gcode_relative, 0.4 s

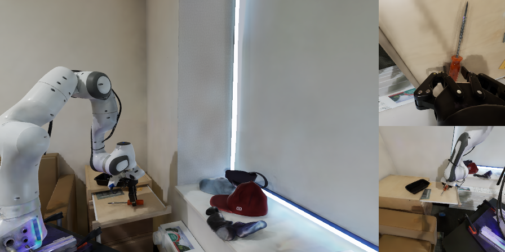R 554 3 -12, 21 0 -98, 79 58 18, 50. Camera -376 -806 558, 88 45 -12, 46 -89 1

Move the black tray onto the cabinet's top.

G91 G1 X-9.2 Y12.8 Z61.7 A0.8 B0.1 C-0.7 S49.8
